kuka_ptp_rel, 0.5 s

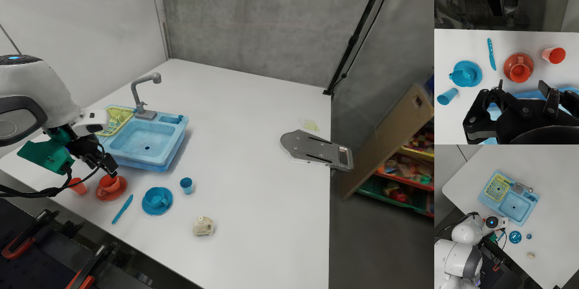R joints 29 27 -6 -151 35 177 -10, 381 101 95, 2 -1 -100, 0 100 -1, 82. Camera 203 -357 563, 65 27 -71, 40 -92 1

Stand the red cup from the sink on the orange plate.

PTP_REL {A1 5.70, A2 -4.80, A3 -6.81, A4 -1.88, A5 -5.65, A6 -3.27, A7 4.61}
GRIP(82.2)
